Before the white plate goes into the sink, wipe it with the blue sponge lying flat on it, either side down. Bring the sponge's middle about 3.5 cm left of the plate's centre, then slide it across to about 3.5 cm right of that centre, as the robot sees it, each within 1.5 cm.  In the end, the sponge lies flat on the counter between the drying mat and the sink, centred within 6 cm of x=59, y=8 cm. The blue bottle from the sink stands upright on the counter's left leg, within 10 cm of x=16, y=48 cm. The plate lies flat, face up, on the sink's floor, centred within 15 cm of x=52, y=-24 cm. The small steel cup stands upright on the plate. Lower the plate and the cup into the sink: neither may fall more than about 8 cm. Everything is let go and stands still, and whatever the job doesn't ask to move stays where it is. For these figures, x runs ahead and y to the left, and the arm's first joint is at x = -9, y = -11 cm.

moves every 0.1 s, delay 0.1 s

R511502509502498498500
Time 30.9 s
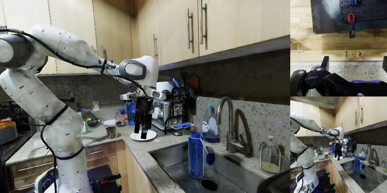C507 R490563394479596482465510593085e390469383

R522503518504496496500
R532505526506494495500
R537506531507492495500
R540506532507492495500
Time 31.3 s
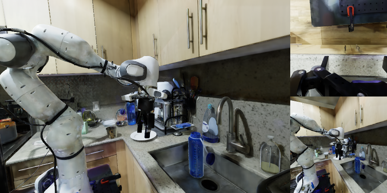C507 R494564398484598484463509592085e392469383

R542505532507492495500
R542505532508492495500
R543504532508492495500
R543504532508492495500
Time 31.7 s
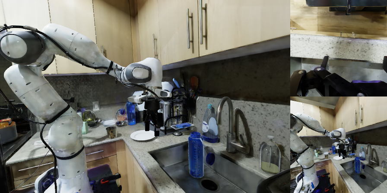C507 R505566407492599489456506590085e399467384

R543504532508492494500
R543505532508492494500
R543505532508492494500
R543505532507492495500
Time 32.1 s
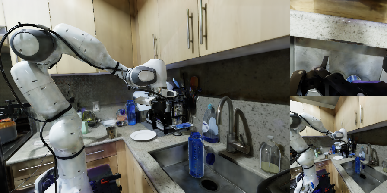C507 R516567416499600496450503587085e406465386

R543505532507492495500
R544505533507491495500
R544505533507491494500
R544505532507491494500
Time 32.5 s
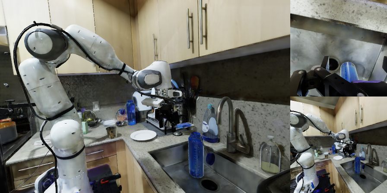C507 R526569424505600502444501583085e414465389

R544505532507492494500
R545505532508492494500
R545505532508492494500
R545505532507492493500
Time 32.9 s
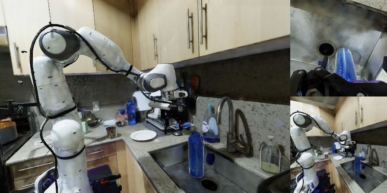C507 R537570433511599510438499579085e423465393

R545505531507491493500
R545505532507491493500
R546505532507491493500
R547505532506492493500
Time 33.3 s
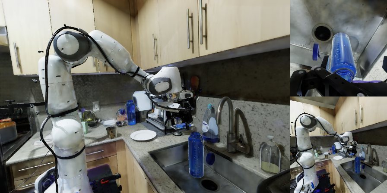C507 R548572442517597518432498574085e431466397

R547505532506492493500
R545505531506492493500
R541504528505493493500
R536503524505494494500
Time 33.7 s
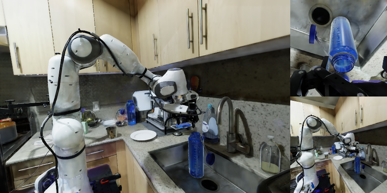C507 R558574450521595525427498569085e439468402

R526501518503495495500
R523500516503496496500
R520499514503496496500
R519499513503496496500
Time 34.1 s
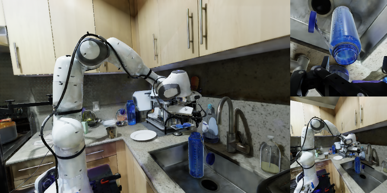C507 R564575454523593528425498566085e444470406

R519499512503497496500
R518500511502497496500
R517500510502497496500
R517499510502497497500
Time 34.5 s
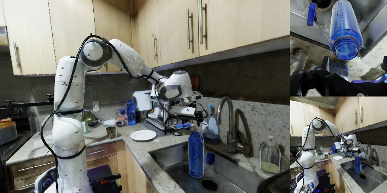C507 R567575457524592531423499564085e446471407

R516499509502498497500
R514498506502498497500
R512498504502499498500
R510498503
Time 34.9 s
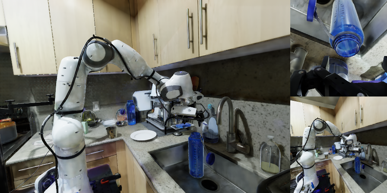C507 R569576459525592532422499563085e448472408

R509498502
R509498502
R509498502
R508498501
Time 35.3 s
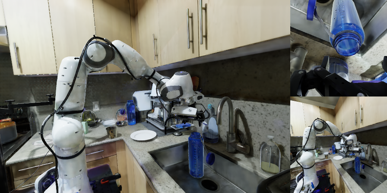C507 R570575459525591533422499563085e449473408

R505499501
R503500501
hold
hold
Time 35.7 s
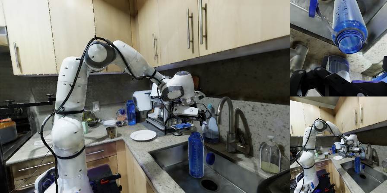C507 R572575459526591533422499562085e450473409

hold
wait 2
R501511504
R503521508
R506532511
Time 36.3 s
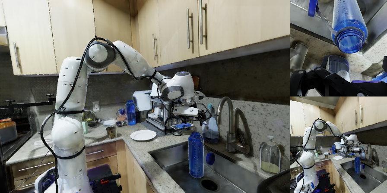C507 R572575460526591533422499562085e450473409

R507536512
R507529509
R508523508
R508517507
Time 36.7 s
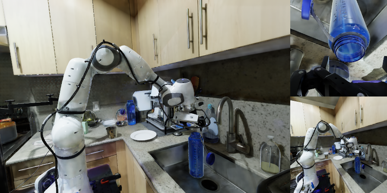C507 R573585463526591533422499562085e455476412

R508514506
R507512506
R506510505
R505509504
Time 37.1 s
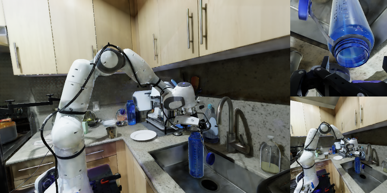C507 R574590465526591533422499562085e458479414

R504509504
R504509504
R504508504
R503506503
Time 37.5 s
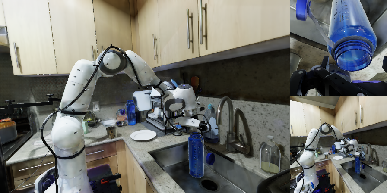C507 R575593465526591533422499562085e460480415

R503503502
R502501502500499499489
R501499501500499499489
R501499501500500499491
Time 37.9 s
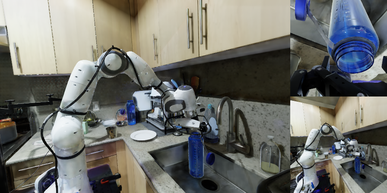C507 R576594466526591533422499562079e461481415

hold
hold
hold
hold
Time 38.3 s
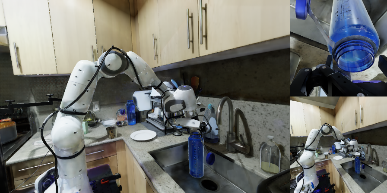C507 R576594466526591533422500562075e461481415

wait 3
R499500500500500500460
R499500500500500500460
R499500500500500500460
R499500500500500500460
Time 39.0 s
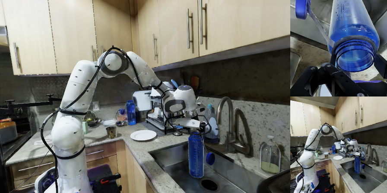C507 R576594466526591533422500562062e461481415

R499500500500500501460
R499500500500500501460
R499500500500500501460
hold
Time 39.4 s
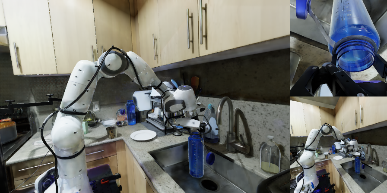C507 R576594466526591533422500562060e461481415

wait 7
R493488497
R487476494
R476469489
R467463483
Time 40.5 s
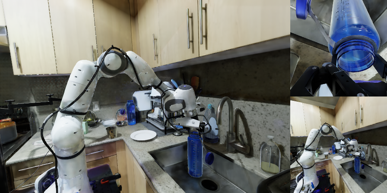C507 R575593466525591534422499562060e459480415

R458460480
R453460478
R453458479499499499490
R454456480
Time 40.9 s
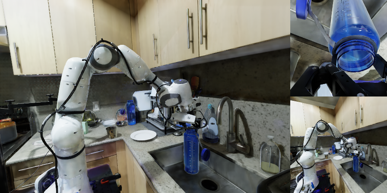C507 R569585463525591534422498562060e453475411

R459452483499498498490
R464450486499497498490
R468448490499496498490
R470448492499496498490
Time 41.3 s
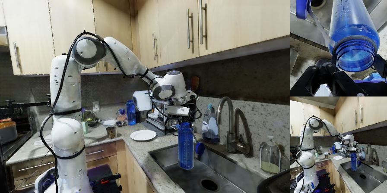C507 R558572459524591534420498560060e439468404

R469450496500494498490
R467453498500493498490
R463458503500491498490
R460462506499489498490
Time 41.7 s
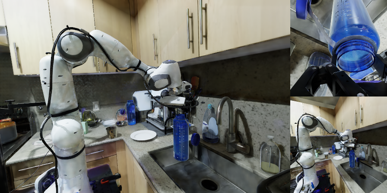C507 R551559459521591536416498555060e429466398

R456466510499487498490
R455470512499485497490
R454473513499485497490
R454475514499485497490
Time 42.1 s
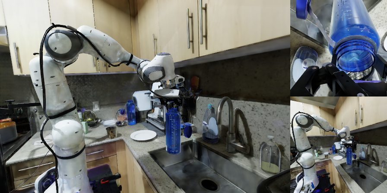C507 R539549463516591538411497545060e421465394

R454478516500485497490
R455480518500486497490
R456483519500487496490
R456485521500487496490
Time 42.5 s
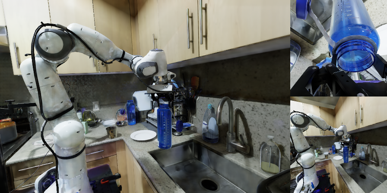C507 R528544469511591540406497534060e415464391

R456487522500488497490
R456487523500488497490
R457488523500489497490
R458488523501489497490
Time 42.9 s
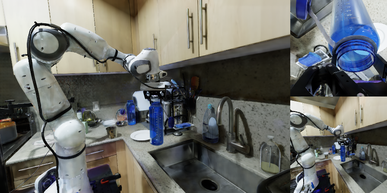C507 R515541477507591541402497522060e409465388

R470490515501492497490
R472491514501493497490
R475491513501494498490
R475491514502494498490
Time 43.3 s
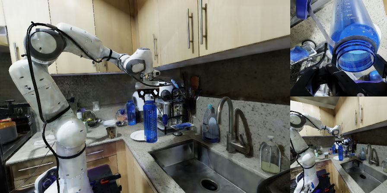C507 R505539483504591541401498514060e407465386

R481492511502495498490
R482493509502496498490
R484493508502496499490
R484493508502497499490
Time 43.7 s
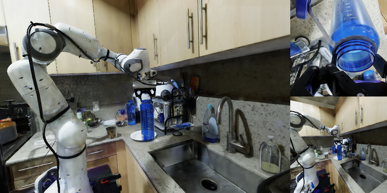C507 R501538487503591541400499509060e406465385

R486493508502497499490
R487493507502497499490
R488493507502498499490
R488493507502498499490
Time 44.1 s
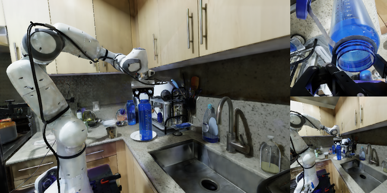C507 R497537489502591540400499506060e405466385

R488492507503498499490
R490493505503498499490
R493493503
R495494502
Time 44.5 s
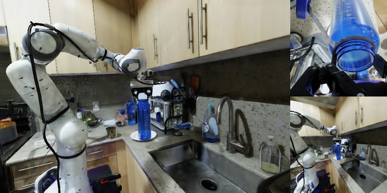C507 R495537490501591541400499505060e405466385

R496494501
R496495501
R496495501
R496495501
R497497500
hold
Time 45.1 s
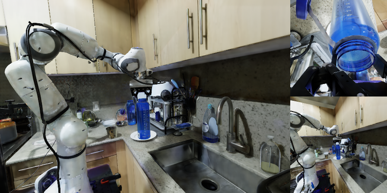C507 R494536491501591542400499504060e404466384

hold
R503501500
R504501501
R504500502
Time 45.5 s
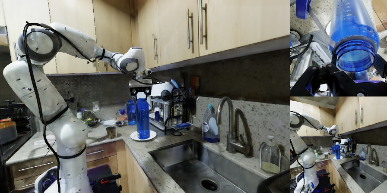C507 R493535490501591542400499503060e403466383

R503500502
R502500502
R501501502
R501501502
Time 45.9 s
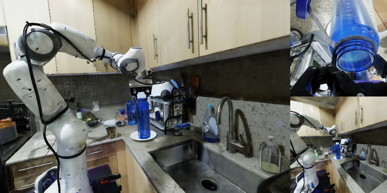C507 R494535491501590543400500504060e403466383

R501501501
hold
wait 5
R489497509500498500490
R477494517500495500490
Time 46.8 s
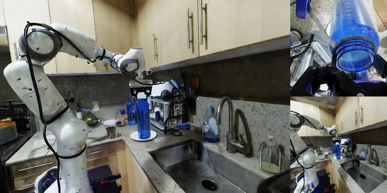C507 R494536491501590543400500503060e403466383

R466492524500492500490
R459490528499491500490
R457489527499491500490
R457489526499491500490
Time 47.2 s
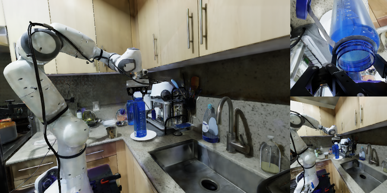C507 R485534498498590543400500496060e404466383

R457489524499492501490
R457489523498492501490
R457489523498492502490
R457489523498492502490
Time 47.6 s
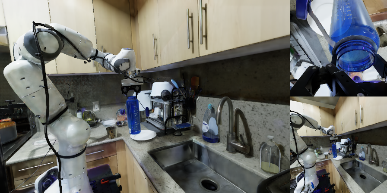C507 R473532507495590544401502485060e403466383

R458490524497492502490
R458491525497492502490
R458491526497492502490
R458492527497491502490
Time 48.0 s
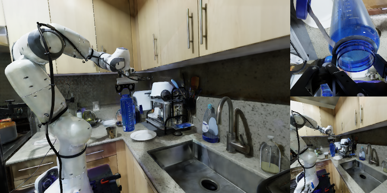C507 R461529514491590543403502476060e404466384

R458493526497490502490
R458493526497488502490
R458494526497486502490
R459495527497484502490
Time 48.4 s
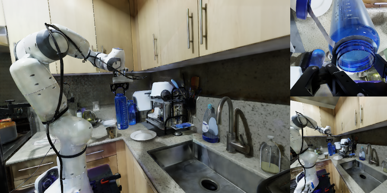C507 R449527523486590542406502465060e406465387

R459497527497481501490
R460498527497479501490
R459499528497478501490
R459499528498477501490
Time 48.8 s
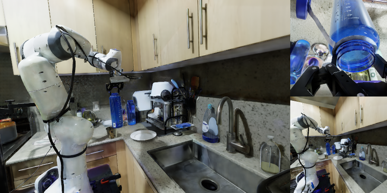C507 R437526531479590538414502449060e410465393

R459498528498476501490
R459498528498476501490
R459498528497476501490
R459498528497476501490
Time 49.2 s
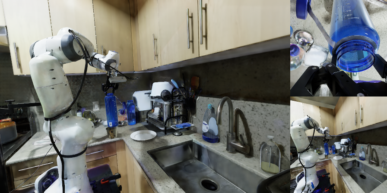C507 R426527538473590533426502433060e413465400

R459498528497476501490
R461498528498475500490
R462498528498475499490
R463498528497475499490
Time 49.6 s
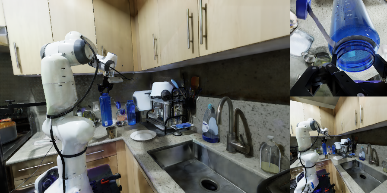C507 R411527547464590525446501416060e418466412

R464498528497476498490
R464498529497476499490
R464498529498476499490
R465498530498476499490
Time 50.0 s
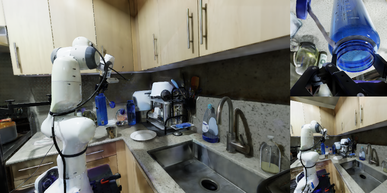C507 R399527555459590516467501406060e421470424

R468506528498477499490
R471513527498479499490
R482526520498485499490
R491535513498490499490
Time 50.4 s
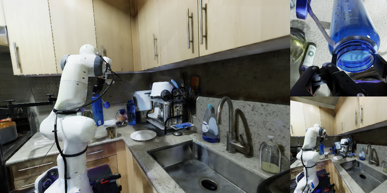C507 R388530563457590507487501401060e423477438

R500540506498494498490
R504537502500497498490
R504528500
R503523497
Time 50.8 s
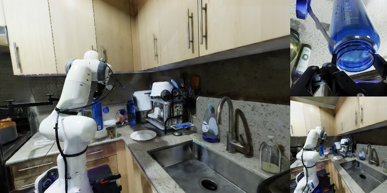C507 R386543566456590502494499400060e424482445

R504519495
R504516495
R505514494
R505512494
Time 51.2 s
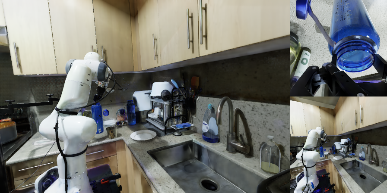C507 R386549567456590502494500400060e424482445

R506510495
R506509495
R506509495
R506509495
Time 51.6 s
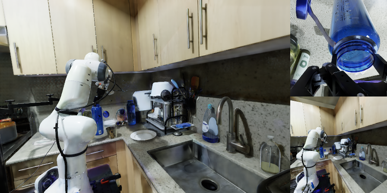C507 R385553566456590503494500400060e424482445

R506507495
R506504496
R506501496
R506501496
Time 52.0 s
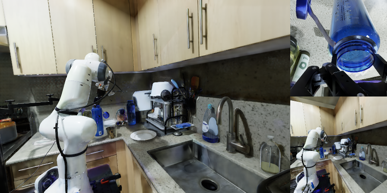C507 R385555566456590503494500400060e425482445

R506501496
R506501496
R505501496
R504501496
R503501496
R502501496
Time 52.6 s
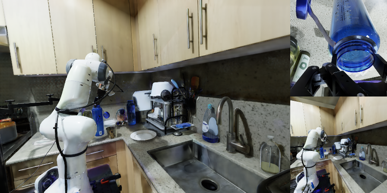C507 R386554566456590503494500400060e425482445

R502501496
R502501496
R502501497
R501501498
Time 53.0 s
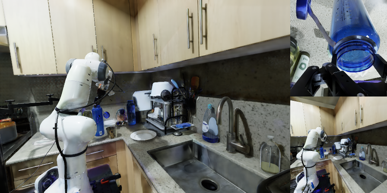C507 R387554566458590503494501400060e425482444

hold
hold
hold
hold
R500501500499500500525
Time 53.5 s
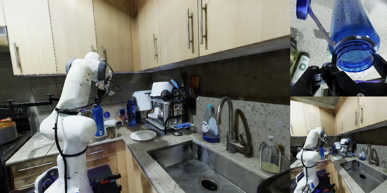C507 R387554565458591503494501400060e425482444

R500501500499500500525
R499501500499500500525
R499500500499500501519
R499498501500501501511
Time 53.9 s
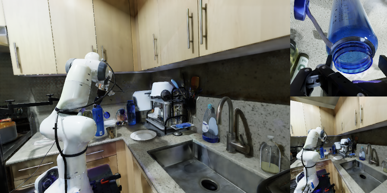C507 R387555565458591502495500400079e425482444

R499497502
R499497502
R498497502
R498497502
R498497502
R498497502
R498498501
